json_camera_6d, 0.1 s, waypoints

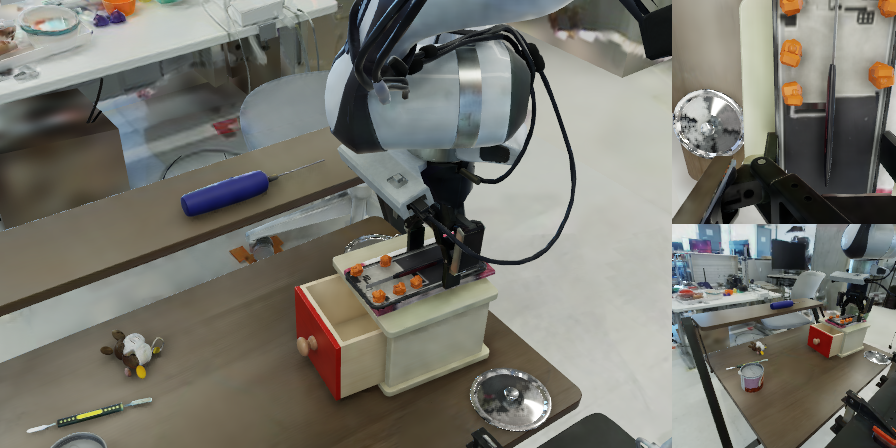R 117 52 927, 0 82 57, -48 -50 72, 74. Camera 732, 0 -80 -60
{"arm": {"position": [0.117, 0.052, 0.927], "rotation": [-0.878, 0.276, -0.391, -0.479, -0.502, 0.721], "gripper": 0.074}}

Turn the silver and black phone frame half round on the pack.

{"arm": {"position": [0.117, 0.044, 0.937], "rotation": [-0.886, 0.279, -0.370, -0.464, -0.531, 0.709], "gripper": 0.063}}
